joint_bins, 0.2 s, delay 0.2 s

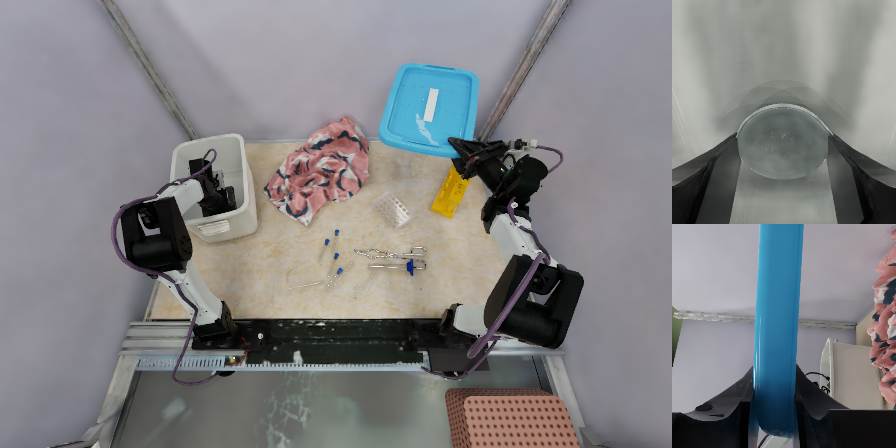R joints -19 79 47 39 -44 93, 409 -300 330, 91 41 8, 8 2 -100, 17. L joints 11 109 71 -32 0 -2, 382 382 32, 34 8 -94, 22 -97 -1, 59. Camera -108 -23 859, 48 3 -87, 0 -100 -3

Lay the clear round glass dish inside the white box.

128 128 128 128 128 128 0 128 128 128 128 128 128 231
